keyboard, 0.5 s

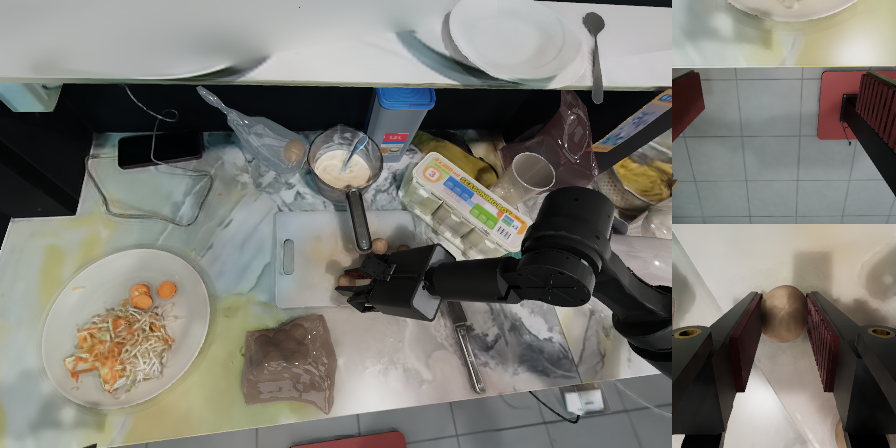R 85 582 148, -38 90 21, 48 0 88, 27. L -278 475 -92, -1 100 -1, 100 1 8, 86. Camera 618, 10 91 41, 99 -11 0

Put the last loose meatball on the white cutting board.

R> d1 f1 z20
